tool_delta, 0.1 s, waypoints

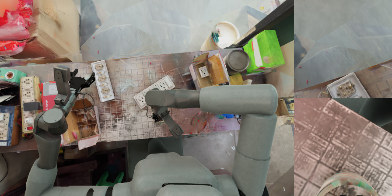R 88 872 -17, 17 95 -26, -82 -1 -57, 11. L -271 732 183, 17 58 80, 98 0 -21, 70. Camera 927, 1 100 10, 100 -1 0

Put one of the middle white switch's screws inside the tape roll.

R490496467500499500499
